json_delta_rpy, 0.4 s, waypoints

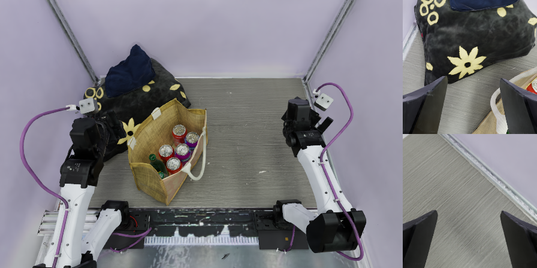R 311 -389 236, 65 -63 -42, -70 -71 -2, 89. L 262 315 289, 92 15 -37, 22 -97 14, 72. Camera -175 -2 971, 51 0 -86, 0 -100 0

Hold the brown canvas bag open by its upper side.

{"left": {"position": {"x": 6.8, "y": -63.9, "z": 7.8}, "rotation": {"roll": 1.1, "pitch": 17.8, "yaw": -29.7}, "grip": 0.80}}
